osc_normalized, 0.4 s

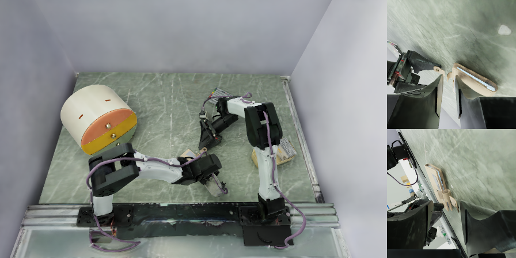R 288 -74 29, -38 76 -53, 22 -49 -85, 46. L 209 -74 35, 44 -44 -79, -55 57 -62, 20. Camera -180 10 948, 52 -4 -85, -1 -100 4

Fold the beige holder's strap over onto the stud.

[0.000, -0.001, -0.001, 0.000, 0.000, 0.000, -0.04, 0.000, 0.000, 0.000, 0.000, -0.001, 0.000, 0.55]
